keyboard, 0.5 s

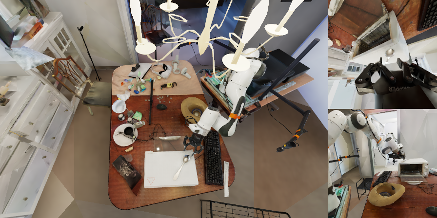R 169 944 261, -40 72 -57, 82 1 -57, 58. Camera 1195, 0 84 55, 100 0 0

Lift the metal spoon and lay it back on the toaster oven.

> s1 x1
